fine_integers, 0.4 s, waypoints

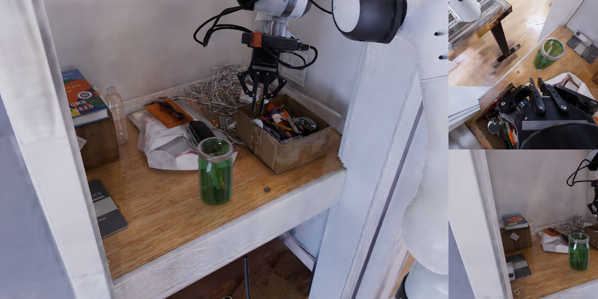R 582 -104 214, -32 43 -85, 75 66 5, 17. Camera -81 509 756, 64 -48 -60, -60 -80 0
58245,-10354,21445,-10656,-24004,-3718,1725

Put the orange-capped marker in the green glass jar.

58400,-20986,18774,-8968,-29287,-1077,1719
